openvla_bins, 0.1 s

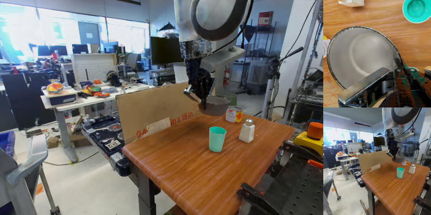R 140 -6 535, 22 86 46, -79 43 -44, 3. Camera 294, -1 -94 -33

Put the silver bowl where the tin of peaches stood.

136 131 134 128 128 128 0
